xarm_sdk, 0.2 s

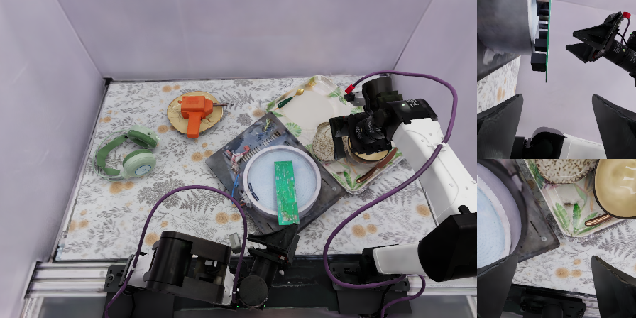R 290 -267 180, 41 6 -91, 16 -99 0, 84. L 90 -95 116, 92 -40 1, 7 18 98, 79. Camera -127 25 847, 51 2 -86, 0 -100 -2
right.set_servo_cartesian([290.4, -266.6, 180.0, 179.9, -24.6, 9.0])
right.set_gripper_position(845)
left.set_servo_cartesian([89.8, -95.1, 116.0, 89.7, 11.0, 66.6])
left.set_gripper_position(795)

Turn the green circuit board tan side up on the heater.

right.set_servo_cartesian([290.0, -266.6, 179.9, 179.9, -24.6, 9.0])
right.set_gripper_position(850)
left.set_servo_cartesian([91.8, -90.5, 95.9, 91.3, 4.4, 66.3])
left.set_gripper_position(801)
